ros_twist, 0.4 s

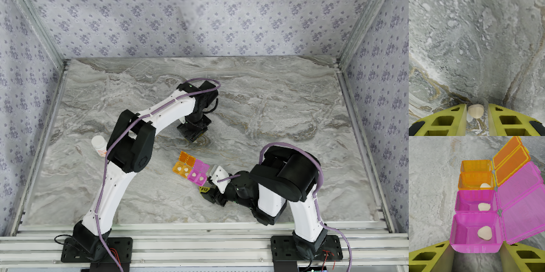R 206 -14 11, 45 79 -42, 87 -50 0, 38. L 379 22 12, 0 0 -100, 69 -73 1, 15. Camera -164 -15 963, 50 0 -87, -1 -100 -1

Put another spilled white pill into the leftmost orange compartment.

right_twist: {linear: {x: 0.000, y: 0.000, z: 0.000}, angular: {x: 0.00, y: 0.00, z: 0.00}}
right_gripper: {position: 0.000}
left_twist: {linear: {x: 0.000, y: 0.000, z: 0.000}, angular: {x: -0.01, y: 0.00, z: 0.00}}
left_gripper: {position: 0.001}
